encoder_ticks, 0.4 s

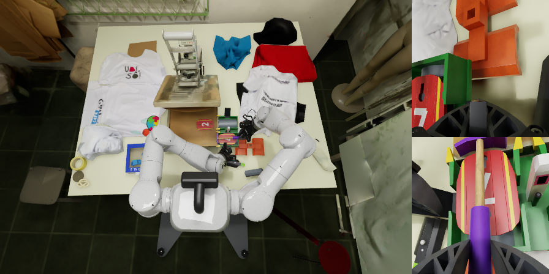R joints 20 -52 -71 -78 74 -9 55, 389 -221 138, -20 50 -84, 97 -2 -24, 19. L joints 13 -87 34 -106 -75 40 48, 316 -162 94, 52 -43 -74, -82 -1 -57, 10. Camera -15 -31 1343, 32 2 -95, 2 -100 -1
2273,1456,1241,1157,2888,1946,2674,19,2201,1055,2433,847,1195,2506,2594,10

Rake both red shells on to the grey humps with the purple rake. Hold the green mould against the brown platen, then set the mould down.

2269,1459,1242,1167,2887,1937,2680,0,2203,1055,2433,849,1191,2508,2592,0
